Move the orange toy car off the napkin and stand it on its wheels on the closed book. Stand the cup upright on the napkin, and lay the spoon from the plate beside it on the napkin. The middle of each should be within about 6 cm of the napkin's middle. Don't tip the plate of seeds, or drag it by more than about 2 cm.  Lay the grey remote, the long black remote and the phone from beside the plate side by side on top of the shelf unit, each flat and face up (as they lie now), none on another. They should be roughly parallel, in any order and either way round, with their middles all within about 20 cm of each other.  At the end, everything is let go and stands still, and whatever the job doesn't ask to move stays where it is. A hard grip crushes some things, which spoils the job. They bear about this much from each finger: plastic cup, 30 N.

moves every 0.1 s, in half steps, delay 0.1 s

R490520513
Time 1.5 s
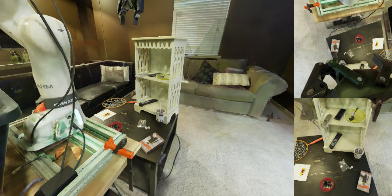C524 R479480405485599497426491566085e401416327

R479538524
R468560539
R463572550501502496500
R459578554
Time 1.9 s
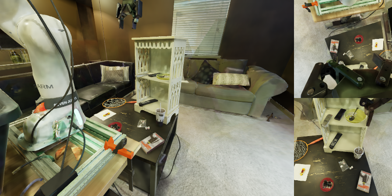C524 R475487409485599496425491565085e401416327

R470558540
R468558539503506497500
R468560542503506497500
R464570549503506497500
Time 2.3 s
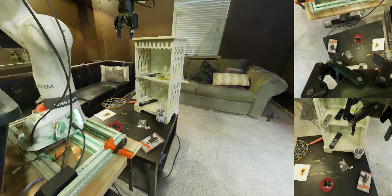C524 R470496415487599496425492566085e401416327

R470558540
R470560543
R467564546
R464570552
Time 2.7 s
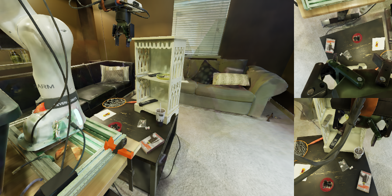C524 R466505421487599497425493566085e402415329

R470558543
R470562543501506499500
R470564546503506497500
R463572550503506497500
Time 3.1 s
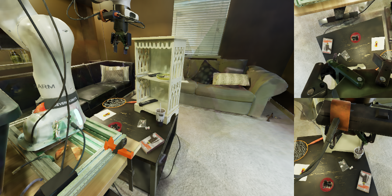C524 R461515427488599497426493566085e405414333

R470558540
R468562542
R467564546
R464572552
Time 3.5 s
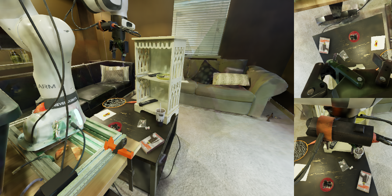C524 R456524432489599498426493567085e407412337

R470560543
R468564544500504497500
R468566547
R461572552501506499500
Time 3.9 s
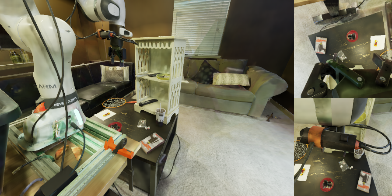C524 R451533438490599498426494567085e411411344

R468560542
R467564543
R468566547501504499500
R463574553
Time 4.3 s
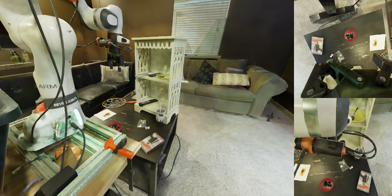C524 R447542444491600498426494567085e415410353

R468562544
R467564546500506500500
R468566550
R464572557501506499500
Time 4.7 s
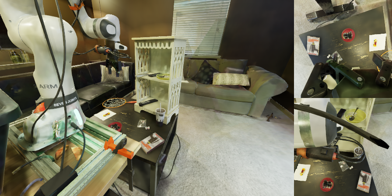C524 R441551449491600498426495568085e418411363

R471560550
R470564551
R471566556
R469574561
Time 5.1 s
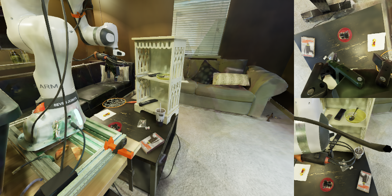C524 R436560454491600499427494568085e422413373

R475562551500502497500
R471566553
R470570554
R467576560501504496500
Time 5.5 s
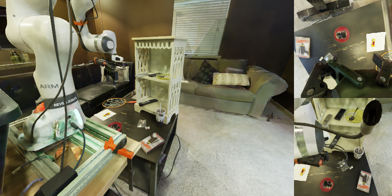C524 R432569460492600499427495569085e426417384

R473564551
R473568551
R474572553
R473576560
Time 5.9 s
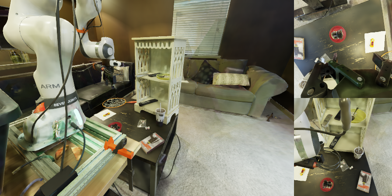C524 R426578466493600499428495569085e428423395

R478564551
R477568553501502496500
R476572554
R471578559501502496500
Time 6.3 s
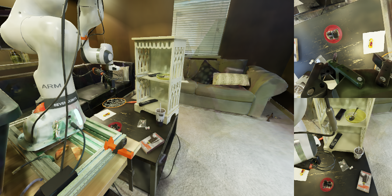C524 R422588472493600499428496569085e428429404

R477566550
R477570553501502496500
R477572556501504496500
R473578563503504494500
